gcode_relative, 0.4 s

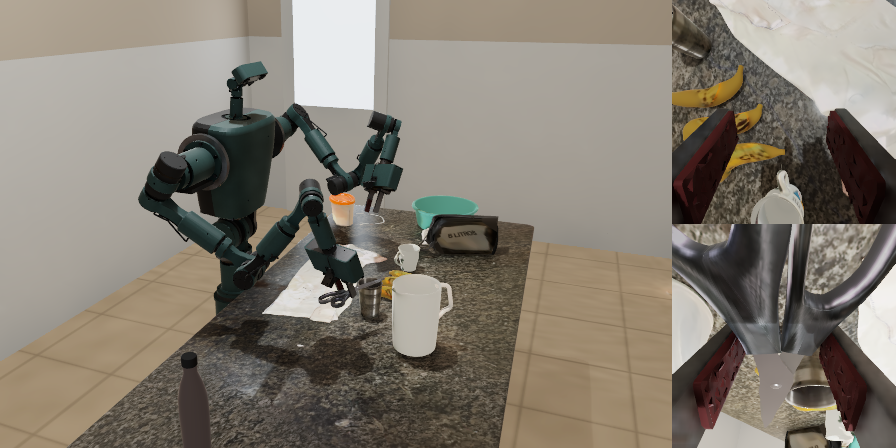R 485 -320 138, 19 35 -92, -91 42 -3, 36. L 429 95 226, -13 -49 -86, -77 60 -22, 41. Camera 948 -1679 847, -32 88 -34, 94 34 0

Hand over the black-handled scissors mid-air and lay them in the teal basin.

T1 G91 G1 X-72.1 Y86.5 Z9.5 A2.3 B-5.6 C-0.9 S0.0
T2 G91 G1 X0.0 Y0.0 Z0.0 A0.0 B0.0 C0.0 S40.9
